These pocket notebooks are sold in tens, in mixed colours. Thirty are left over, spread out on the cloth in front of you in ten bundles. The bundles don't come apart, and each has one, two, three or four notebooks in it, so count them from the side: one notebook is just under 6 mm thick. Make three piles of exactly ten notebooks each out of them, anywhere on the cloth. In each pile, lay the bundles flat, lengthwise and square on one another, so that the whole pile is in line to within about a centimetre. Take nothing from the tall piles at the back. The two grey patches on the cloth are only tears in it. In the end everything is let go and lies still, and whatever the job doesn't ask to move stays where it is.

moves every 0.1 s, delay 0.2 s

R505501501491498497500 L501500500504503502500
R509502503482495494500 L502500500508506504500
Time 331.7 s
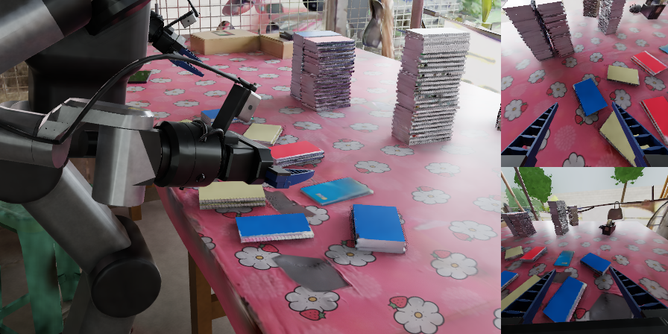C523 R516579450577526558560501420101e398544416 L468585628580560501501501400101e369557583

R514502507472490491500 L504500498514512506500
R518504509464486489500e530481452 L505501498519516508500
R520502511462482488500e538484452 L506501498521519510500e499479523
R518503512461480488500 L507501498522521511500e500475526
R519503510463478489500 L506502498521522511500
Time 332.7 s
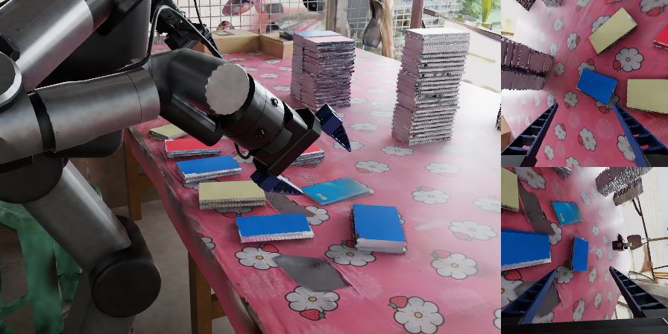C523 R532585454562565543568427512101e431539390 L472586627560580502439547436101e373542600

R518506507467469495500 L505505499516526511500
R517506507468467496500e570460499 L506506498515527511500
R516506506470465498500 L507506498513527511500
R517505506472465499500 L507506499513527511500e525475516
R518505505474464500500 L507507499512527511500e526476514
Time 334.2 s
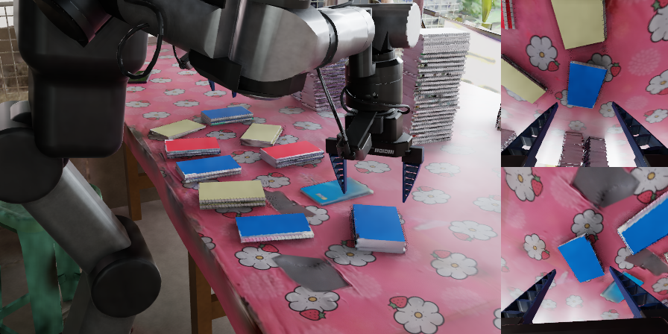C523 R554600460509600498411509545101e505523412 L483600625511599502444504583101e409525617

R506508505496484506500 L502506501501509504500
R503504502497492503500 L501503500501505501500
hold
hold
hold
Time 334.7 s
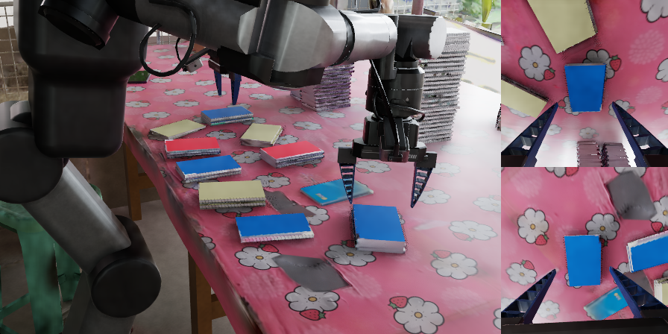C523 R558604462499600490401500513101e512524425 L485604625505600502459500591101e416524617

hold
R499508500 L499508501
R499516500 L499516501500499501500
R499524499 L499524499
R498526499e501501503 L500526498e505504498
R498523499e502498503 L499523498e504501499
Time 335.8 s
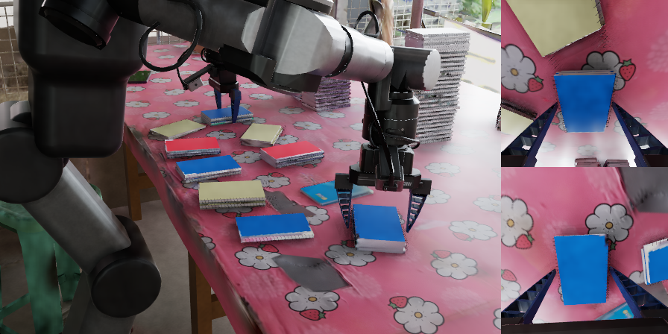C523 R558617463499600490401500513101e512526428 L484617625505600503458499591101e418528616

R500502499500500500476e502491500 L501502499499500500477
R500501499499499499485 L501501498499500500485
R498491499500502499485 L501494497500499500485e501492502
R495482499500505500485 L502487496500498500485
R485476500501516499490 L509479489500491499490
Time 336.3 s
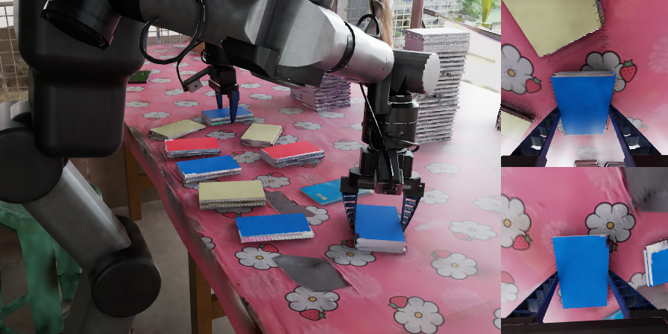C523 R558618463499600490401500513080e513525429 L484618625504600502458500591080e418528615

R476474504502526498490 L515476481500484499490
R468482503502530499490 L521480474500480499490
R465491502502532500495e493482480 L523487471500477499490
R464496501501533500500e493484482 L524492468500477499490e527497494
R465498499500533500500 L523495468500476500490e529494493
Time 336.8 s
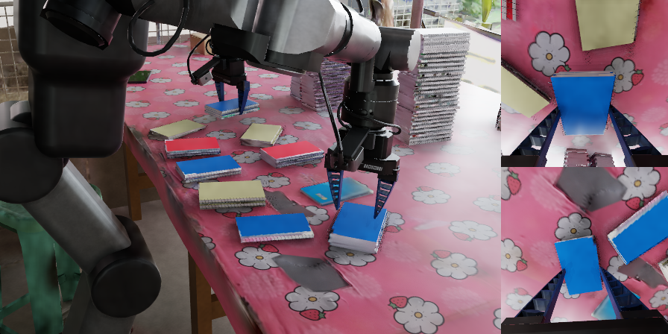C523 R545608463496600493416501554065e511518419 L489609617503600504434500575080e422525615

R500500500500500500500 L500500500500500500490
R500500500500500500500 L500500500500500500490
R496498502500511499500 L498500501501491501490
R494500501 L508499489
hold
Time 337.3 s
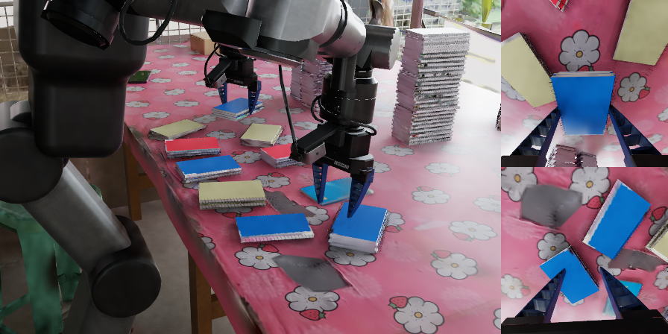C523 R538607464495600494436501577065e509515415 L492608612502600505418498557080e428523614

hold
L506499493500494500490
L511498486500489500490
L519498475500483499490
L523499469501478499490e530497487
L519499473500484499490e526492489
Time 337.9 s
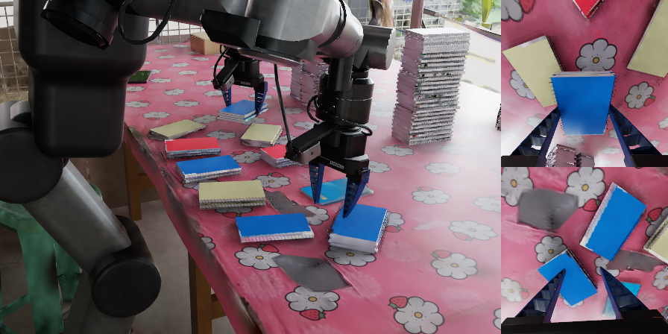C523 R536607464494600495438500578065e509515414 L496608606502600504413499550080e432525612

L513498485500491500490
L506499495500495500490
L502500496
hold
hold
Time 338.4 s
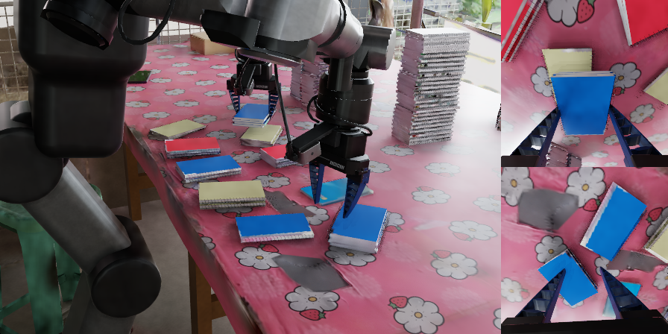C523 R536608464494600495438501578065e508515414 L503608596501600505403500525080e442524608

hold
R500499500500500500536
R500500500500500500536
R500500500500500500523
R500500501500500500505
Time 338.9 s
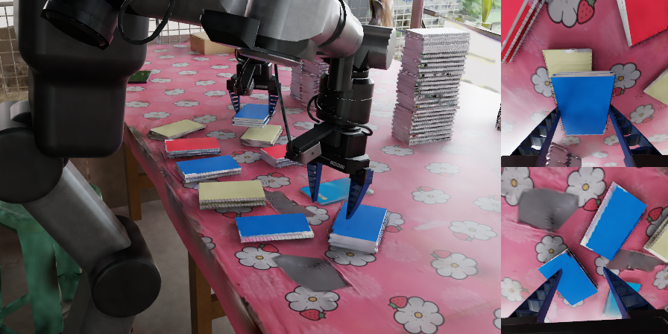C523 R536607464494600495438501578086e508514414 L503608596502600505403500525080e442524608

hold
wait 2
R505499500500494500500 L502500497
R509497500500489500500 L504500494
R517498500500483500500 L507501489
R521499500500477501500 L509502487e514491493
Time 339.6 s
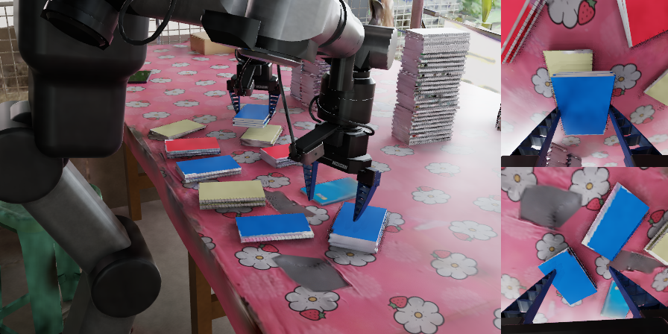C523 R537607464495600494433501574100e509515415 L503608595502600505403500525080e443524607

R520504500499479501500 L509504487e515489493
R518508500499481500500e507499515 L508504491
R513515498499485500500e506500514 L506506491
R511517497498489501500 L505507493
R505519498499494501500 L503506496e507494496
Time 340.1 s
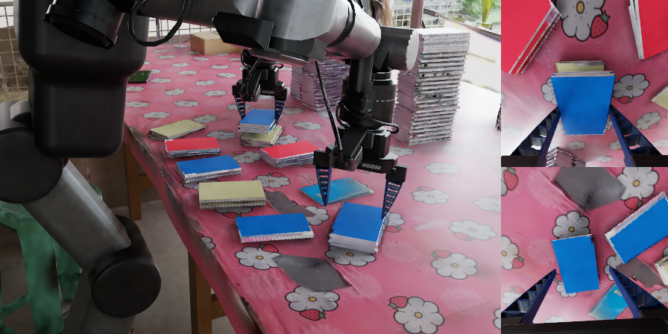C523 R547609464497600493410500544100e512516421 L507610589501600505403500525080e448522604

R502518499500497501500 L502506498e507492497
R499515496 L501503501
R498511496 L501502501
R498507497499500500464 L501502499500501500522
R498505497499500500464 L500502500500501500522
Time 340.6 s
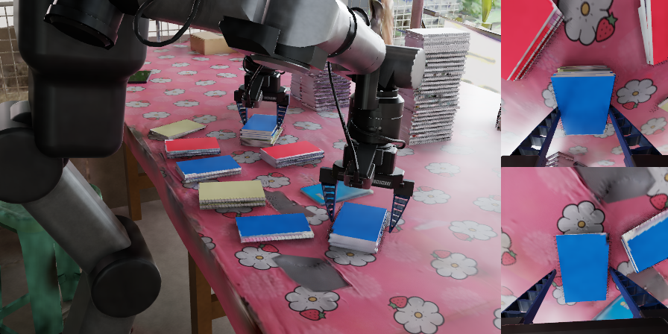C523 R550616464497600492407500536100e513519425 L508613587502600505403500525080e450521603

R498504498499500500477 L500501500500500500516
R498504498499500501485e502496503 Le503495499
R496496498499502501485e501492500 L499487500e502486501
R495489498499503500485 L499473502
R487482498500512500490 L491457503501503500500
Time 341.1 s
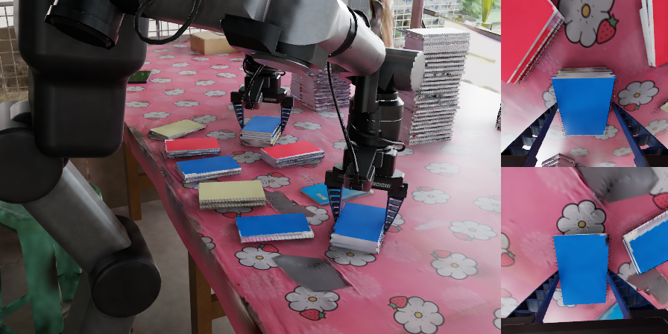C523 R550617464497600492407500536080e513519425 L508614587502600505403500526101e451521602

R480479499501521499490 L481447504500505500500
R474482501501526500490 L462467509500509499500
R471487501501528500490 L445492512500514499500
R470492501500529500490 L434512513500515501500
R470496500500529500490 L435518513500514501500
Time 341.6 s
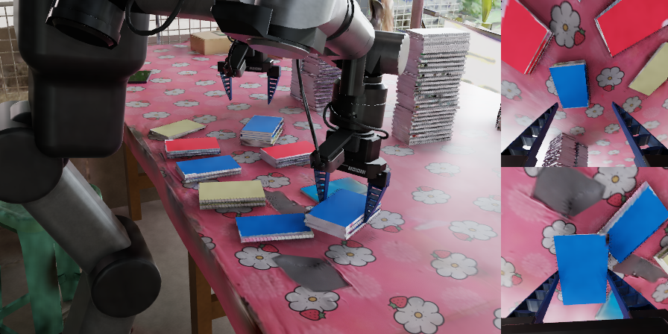C523 R541609464495600494425500566080e511513418 L497595590503600506407501536101e439508610

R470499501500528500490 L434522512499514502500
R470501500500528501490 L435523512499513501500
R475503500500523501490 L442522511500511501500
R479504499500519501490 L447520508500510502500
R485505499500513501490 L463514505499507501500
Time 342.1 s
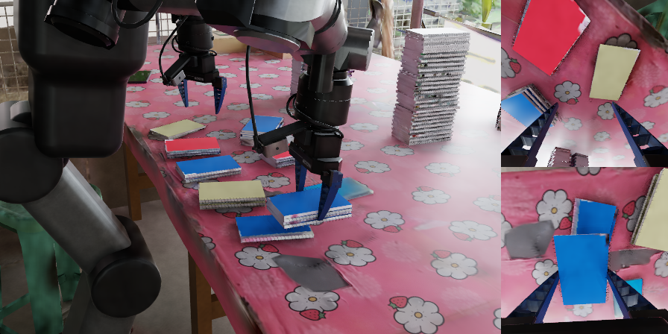C523 R526608465492600497470500595080e507510412 L466604597505600505420501560101e413502618

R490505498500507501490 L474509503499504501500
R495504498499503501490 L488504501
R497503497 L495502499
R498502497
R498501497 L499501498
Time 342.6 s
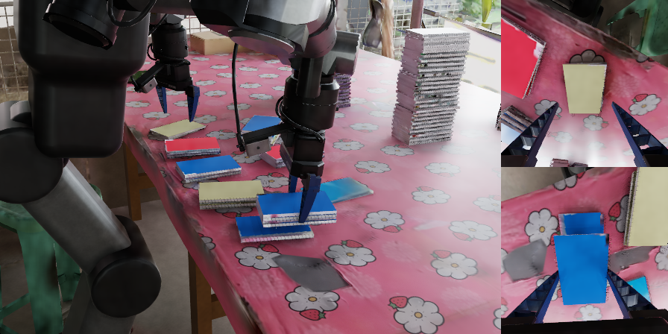C523 R521609465491600499486499599080e506510410 L452609600504600505427500568101e402499617

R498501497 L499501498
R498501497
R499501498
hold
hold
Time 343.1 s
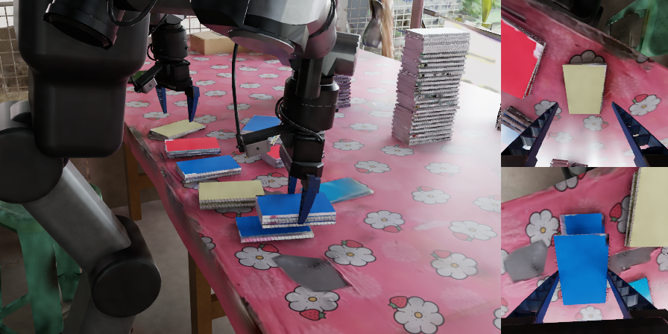C523 R520609465491600499486500599080e506510410 L452609600504600505426500568101e402499618

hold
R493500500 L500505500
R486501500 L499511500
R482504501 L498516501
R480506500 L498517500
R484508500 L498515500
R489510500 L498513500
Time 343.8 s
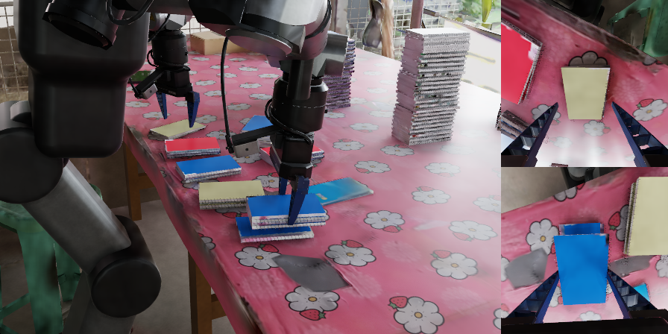C523 R515610465491600498487500599080e506510410 L452614600504600504426500568101e404502618

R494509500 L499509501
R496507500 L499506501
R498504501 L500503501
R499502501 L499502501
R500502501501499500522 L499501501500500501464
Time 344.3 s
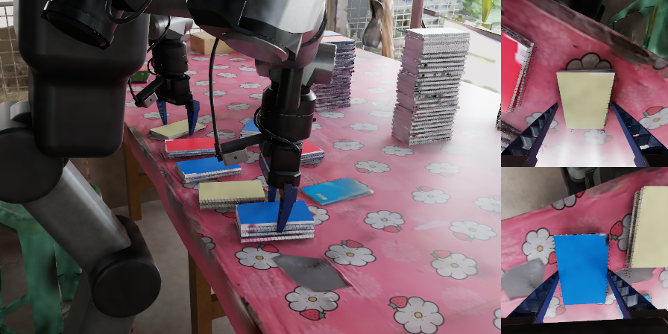C523 R511614465491600498486500599080e506512409 L452618599504600504426500568101e406505618

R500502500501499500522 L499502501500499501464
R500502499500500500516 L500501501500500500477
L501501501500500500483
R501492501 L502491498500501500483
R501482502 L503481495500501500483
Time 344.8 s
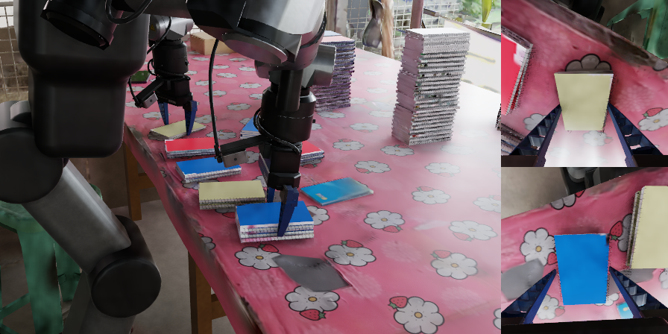C523 R511614465491600499486500599100e506511409 L452619599503600504426500567082e406505618

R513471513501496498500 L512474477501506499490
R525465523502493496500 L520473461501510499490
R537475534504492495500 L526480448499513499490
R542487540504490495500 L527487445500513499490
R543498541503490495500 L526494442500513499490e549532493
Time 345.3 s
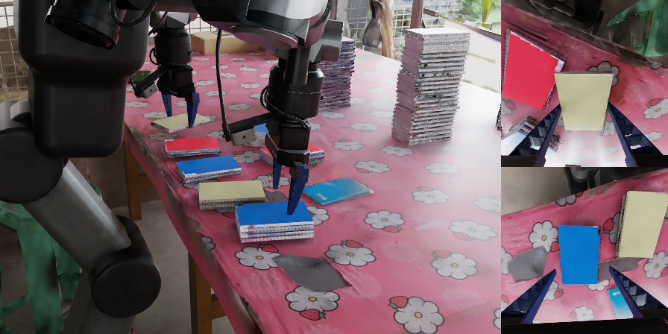C523 R517604469492600498480500598100e507509412 L456609587503600504433499574082e412505618

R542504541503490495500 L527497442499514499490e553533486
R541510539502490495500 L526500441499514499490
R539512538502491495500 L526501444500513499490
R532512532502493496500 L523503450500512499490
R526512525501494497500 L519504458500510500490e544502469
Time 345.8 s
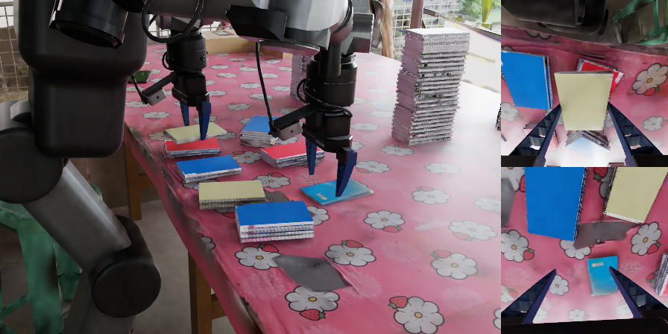C523 R538606488500600501462499592100e514514428 L469607558504600503452500588082e437518611

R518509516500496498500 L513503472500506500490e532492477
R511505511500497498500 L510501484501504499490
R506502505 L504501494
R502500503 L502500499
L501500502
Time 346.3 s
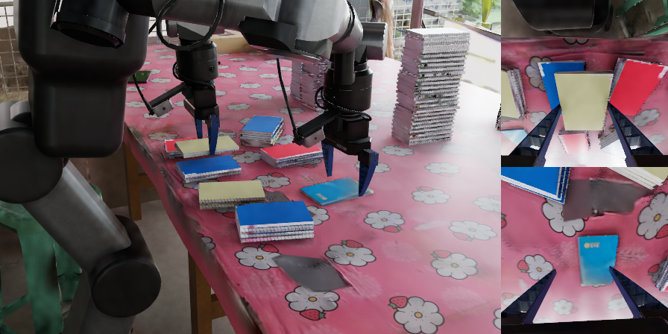C523 R548611497504600502454500589100e517519440 L475608541505600502463500593082e455521599

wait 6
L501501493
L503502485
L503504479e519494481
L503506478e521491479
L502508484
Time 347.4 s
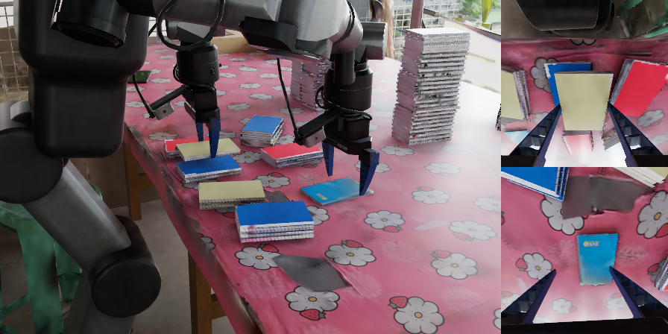C523 R548611497505600502454500589100e517519440 L476609539505600502463500593082e457522596

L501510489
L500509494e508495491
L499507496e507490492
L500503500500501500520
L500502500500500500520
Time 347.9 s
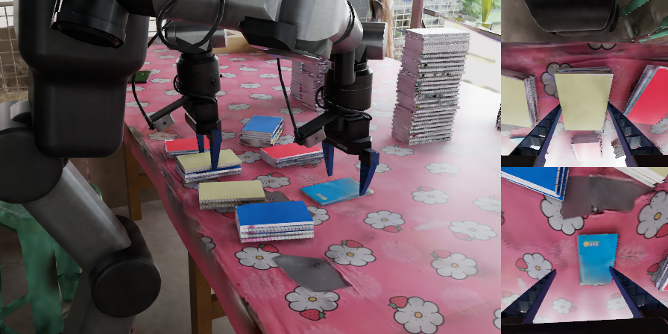C523 R548611497505600502454500589100e517519440 L477613531505600502463500593082e464519588

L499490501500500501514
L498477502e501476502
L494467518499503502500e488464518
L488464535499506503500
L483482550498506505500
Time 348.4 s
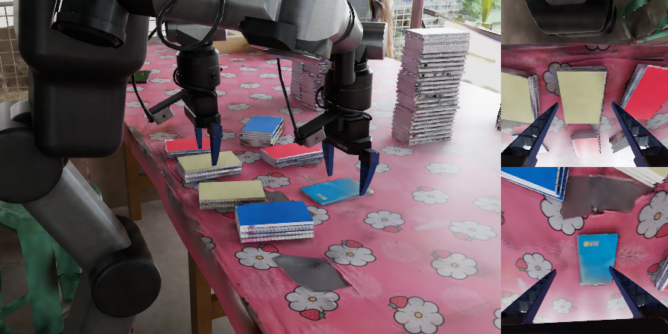C523 R548611497505600502454500589100e517519440 L476608533503600502465499594100e463513590

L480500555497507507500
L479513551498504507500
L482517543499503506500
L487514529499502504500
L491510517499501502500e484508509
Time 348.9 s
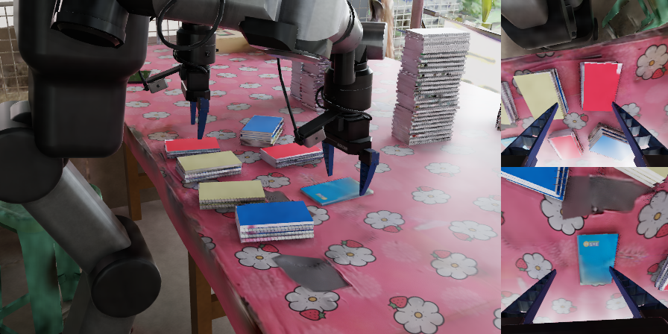C523 R548611497505600502454500589100e517519440 L468604558494600499477500597100e444503607

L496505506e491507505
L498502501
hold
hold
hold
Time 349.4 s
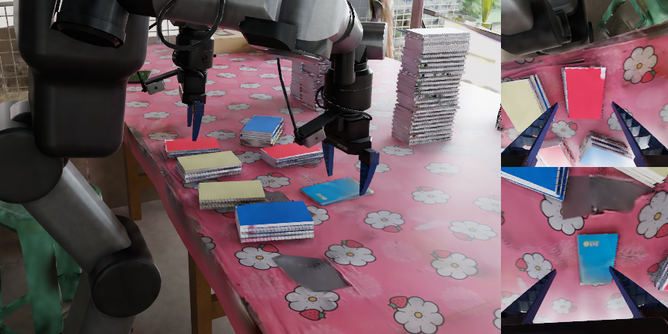C523 R548611497505600502454500589100e517519440 L465608564491600498479500598100e438506611

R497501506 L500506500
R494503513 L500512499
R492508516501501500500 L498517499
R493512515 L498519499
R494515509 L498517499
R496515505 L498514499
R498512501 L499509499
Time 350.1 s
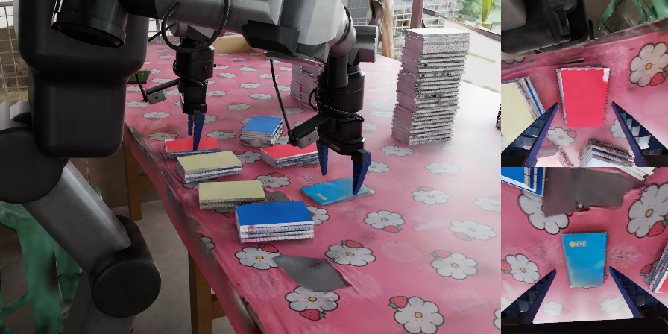C523 R546614504506600503454500589100e517521444 L465614564492600498479500598100e439509611

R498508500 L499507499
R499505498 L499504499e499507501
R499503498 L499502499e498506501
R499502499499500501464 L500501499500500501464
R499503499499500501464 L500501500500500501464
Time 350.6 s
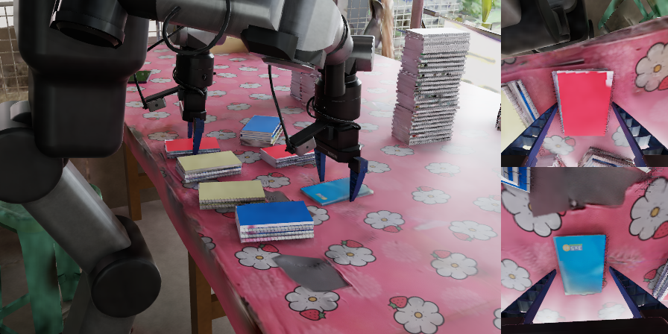C523 R546618505505600503454500589100e516524447 L465618564491600498479500598100e440513610

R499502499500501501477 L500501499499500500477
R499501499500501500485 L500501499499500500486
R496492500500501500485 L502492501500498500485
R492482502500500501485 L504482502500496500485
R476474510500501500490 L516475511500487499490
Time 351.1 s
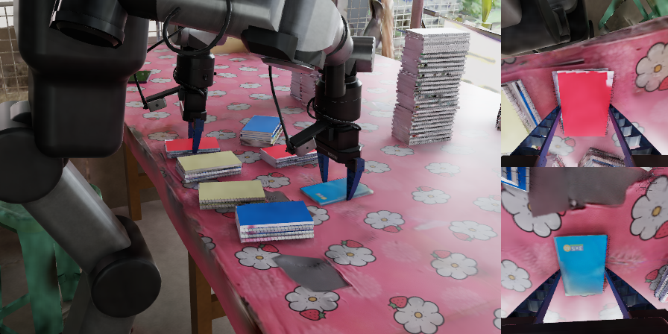C523 R545618505505600503455500589080e516523447 L465618564490600498479500598080e439513611

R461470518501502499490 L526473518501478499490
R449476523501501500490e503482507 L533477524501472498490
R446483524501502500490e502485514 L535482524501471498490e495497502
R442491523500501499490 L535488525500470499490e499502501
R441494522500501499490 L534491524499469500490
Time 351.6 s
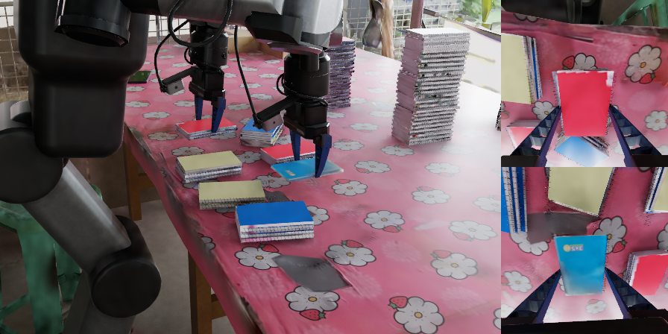C523 R527607511504600502460500591080e517518448 L475607572492600496447499585080e437507612

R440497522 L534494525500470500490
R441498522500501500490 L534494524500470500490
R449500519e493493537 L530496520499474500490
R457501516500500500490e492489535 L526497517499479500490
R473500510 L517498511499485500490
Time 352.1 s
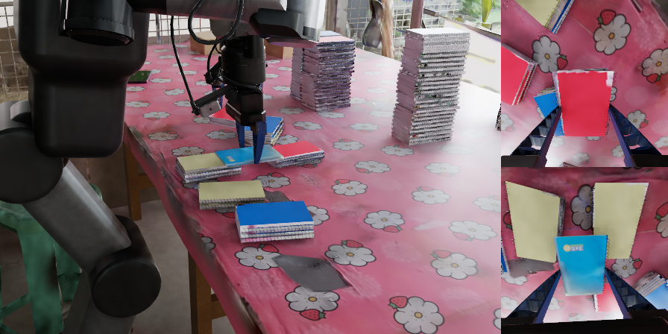C523 R497606523504600502464500593080e516518461 L492603585496600492410500544080e439508611

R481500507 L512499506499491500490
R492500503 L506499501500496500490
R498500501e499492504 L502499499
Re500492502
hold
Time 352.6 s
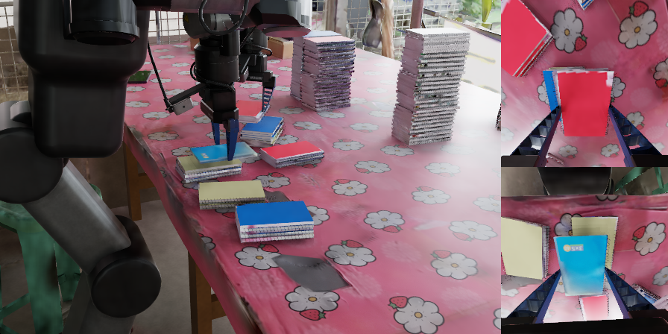C523 R486606527504600502464500593080e514516472 L498602589497600491403500525080e442509609

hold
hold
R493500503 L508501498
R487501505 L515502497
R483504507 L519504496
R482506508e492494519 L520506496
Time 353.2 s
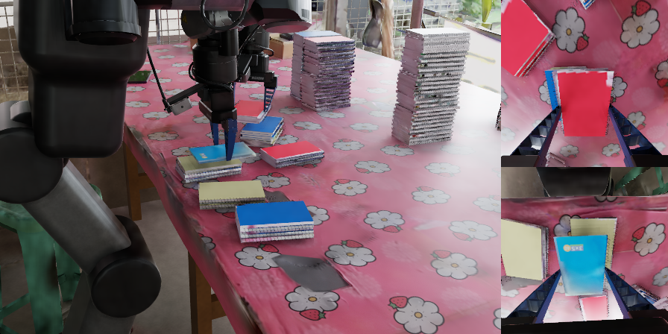C523 R485606527505600502464500593080e513514473 L499603589497600491403500525080e443509609

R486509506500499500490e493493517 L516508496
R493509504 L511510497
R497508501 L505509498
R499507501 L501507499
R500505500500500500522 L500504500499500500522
